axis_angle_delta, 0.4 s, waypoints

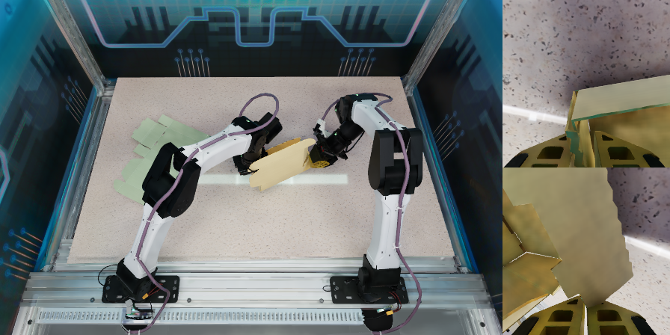R 359 -180 61, -26 57 -78, 3 -80 -60, 0. L 353 10 38, 15 -1 -99, 26 -96 5, 11. Camera -167 7 946, 50 0 -86, 0 -100 0

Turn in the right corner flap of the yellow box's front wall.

right rotation: -0.71 -0.69 0.12 0.1
left position: -2.4 0.5 -0.7; rotation: 0.36 0.62 -0.70 7.4; gripper: 0.5
